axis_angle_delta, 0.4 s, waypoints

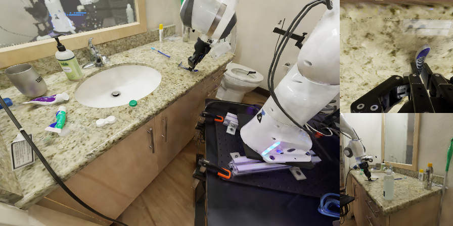R 286 -349 23, 26 -19 -95, 53 84 -2, 12. Camera 301 341 369, 9 -69 -71, -99 -17 4

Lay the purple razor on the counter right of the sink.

position: 0.3 -0.7 -0.2; rotation: -0.95 0.30 0.08 0.5; gripper: 0.0
